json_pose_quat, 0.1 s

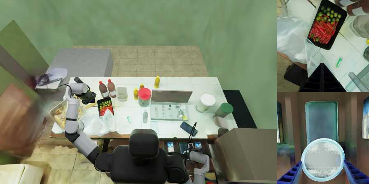R 134 -438 -36, 29 1 -96, 3 -100 0, 77. L 473 403 330, 22 -7 -97, 69 -70 21, 2. Camera -116 -18 1337, 57 3 -82, 3 -100 -2
{"right": {"position": [0.134, -0.438, -0.036], "rotation": [0.003, -0.989, -0.013, -0.148], "gripper": 0.077}, "left": {"position": [0.473, 0.403, 0.330], "rotation": [0.074, 0.916, 0.383, 0.091], "gripper": 0.002}}

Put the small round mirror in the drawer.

{"right": {"position": [0.131, -0.438, -0.048], "rotation": [0.003, -0.989, -0.013, -0.147], "gripper": 0.063}, "left": {"gripper": 0.003}}
